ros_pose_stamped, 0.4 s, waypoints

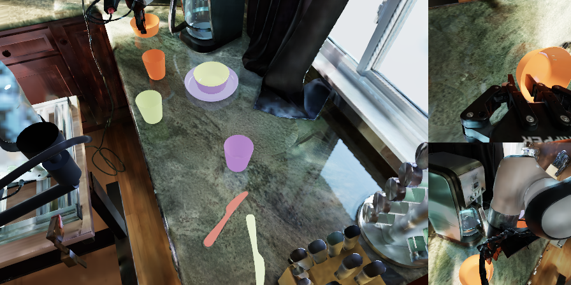R 418 393 57, 3 24 -97, 19 95 24, 27. Camera 337 -672 679, 20 57 -80, 94 -34 -1
pose: {position: {x: 0.4181, y: 0.3935, z: 0.0575}, orientation: {x: 0.095, y: 0.988, z: 0.122, w: 0.005}}
gripper: {position: 0.0268}

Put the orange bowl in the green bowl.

pose: {position: {x: 0.4226, y: 0.3986, z: 0.0515}, orientation: {x: 0.101, y: 0.986, z: 0.128, w: 0.011}}
gripper: {position: 0.0266}
